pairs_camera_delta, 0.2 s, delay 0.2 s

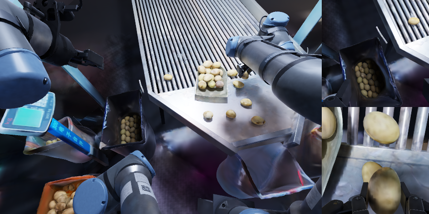R 464 -182 832, 7 49 87, 95 -29 8, 40. L -229 -132 480, 16 3 99, 98 10 -16, 87. Camera 755, -7 -49 -87

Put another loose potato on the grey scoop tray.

R: position x=-99 y=-21 z=-1 rotation rx=+0.2 ry=+1.5 rz=+2.8 grip=-40 | L: grip=+1
